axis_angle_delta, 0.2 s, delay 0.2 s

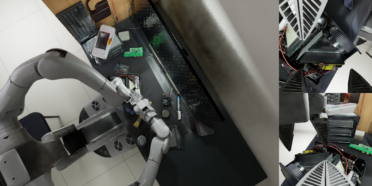R 490 92 100, -14 89 -43, 99 15 1, 0. L 422 170 97, -9 30 -95, -95 -32 -1, 103. Camera 479 -58 1309, 5 9 -99, 86 -51 0

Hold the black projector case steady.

right position: -0.2 0.1 -0.3; rotation: -0.71 0.69 -0.15 0.3
left position: -0.3 -0.1 0.0; rotation: -0.47 0.88 0.08 0.4; gripper: 10.4
